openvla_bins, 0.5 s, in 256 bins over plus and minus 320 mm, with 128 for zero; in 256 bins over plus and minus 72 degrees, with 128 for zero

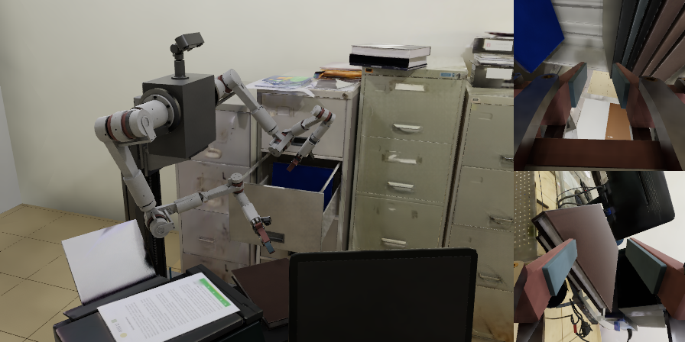R 42 261 1663, 37 56 -74, -28 -69 -66, 56. L 159 -21 2189, -48 63 60, -37 48 -80, 31. Camera 1007, 0 -94 -34

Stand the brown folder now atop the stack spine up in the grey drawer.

112 151 131 90 109 147 182 128 128 128 128 128 128 102
